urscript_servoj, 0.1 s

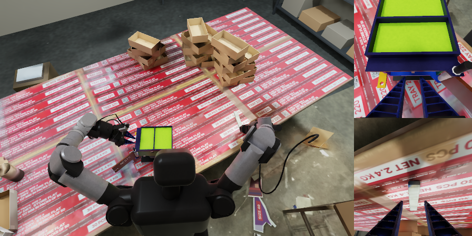R joints 38 -150 14 -89 132 27 0, 461 -490 51, 48 4 -88, -10 100 -1, 41. L joints 35 138 22 -91 4 -68 18, 364 204 161, -3 -75 -66, -100 4 0, 28. Camera -200 -37 1220, 55 -1 -83, -6 -100 -3
servoj([0.6643, -2.6238, 0.2442, -1.5618, 2.3034, 0.4772, 0.0055]) # right
rq_move(153) # right
servoj([0.6029, 2.4069, 0.3926, -1.5808, 0.0689, -1.1913, 0.3138]) # left
rq_move(187) # left

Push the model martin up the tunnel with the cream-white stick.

servoj([0.7126, -2.6106, 0.1911, -1.5601, 2.2871, 0.4389, -0.0112]) # right
rq_move(152) # right
rq_move(186) # left
